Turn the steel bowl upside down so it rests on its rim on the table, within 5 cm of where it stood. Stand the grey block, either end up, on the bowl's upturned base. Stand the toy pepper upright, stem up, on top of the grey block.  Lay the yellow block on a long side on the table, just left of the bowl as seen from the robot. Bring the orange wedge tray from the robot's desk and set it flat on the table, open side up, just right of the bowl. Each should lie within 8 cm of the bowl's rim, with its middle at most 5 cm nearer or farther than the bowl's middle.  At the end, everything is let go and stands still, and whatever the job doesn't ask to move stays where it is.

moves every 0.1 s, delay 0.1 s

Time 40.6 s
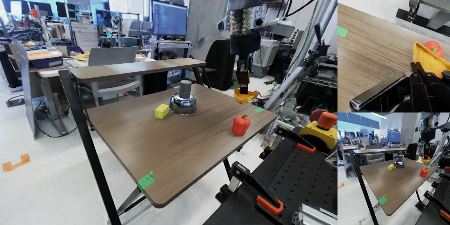C529 R560545374527596498450512414002e595406299

R467529584493523503498
R467531583493522504498
R467533577492520505498
R467535571492519506498
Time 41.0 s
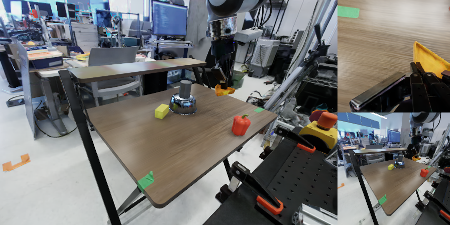C529 R555551396524597492434510426002e587420314

R469536557492515507498
R470536547493513507498
R474533531494509507498
R478529519494506506498
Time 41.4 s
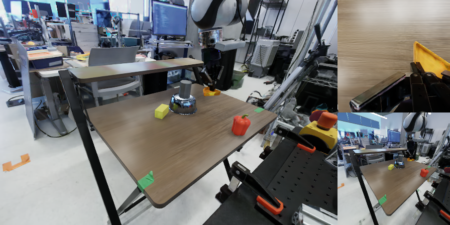C529 R550562416520597486423507437002e583442327

R481520508494504506498
R484512501495503505498
R486504497495502505498
R488498495495502505498
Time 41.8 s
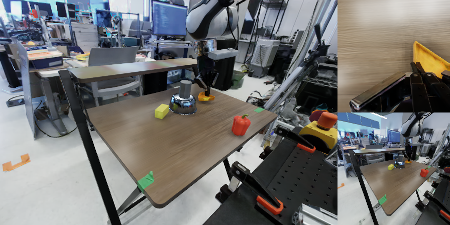C529 R548569419520597485421507439002e582452331

R489496493495502505498
R490495493495502506498
R491496492494501506498
R491496491494501505498
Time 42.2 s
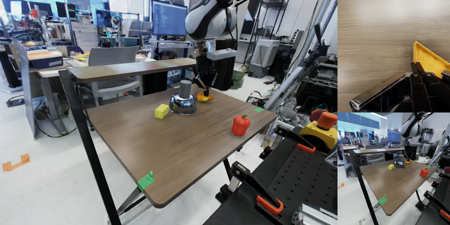C529 R547569420519597485421506439002e582453332

R493497493495500505498
R496498496497499503498
R498500498498499502498
hold
